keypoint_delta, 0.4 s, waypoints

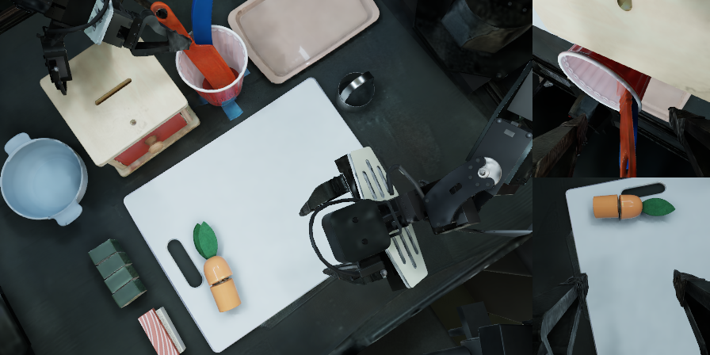R 61 553 4, -64 72 -26, -38 -1 92, 67. L -127 570 280, 73 68 -9, -43 55 71, 67. Camera 704, -1 99 14, 100 1 0

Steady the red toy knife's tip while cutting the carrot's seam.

R500500500500500500500500500 L500496499502499502501500501
